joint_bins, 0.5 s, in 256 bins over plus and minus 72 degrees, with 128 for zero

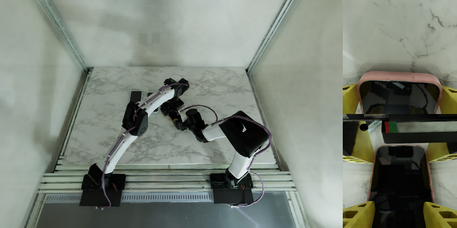R joints 36 104 34 35 0 0, 341 -64 24, 66 47 -59, 59 -81 0, 48. L joints -40 154 145 -79 -5 -77, 402 -21 13, 8 5 -100, 60 -80 1, 75. Camera -110 -8 851, 50 -1 -87, -1 -100 1

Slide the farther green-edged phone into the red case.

128 120 129 125 128 128 173 128 127 132 126 127 127 177
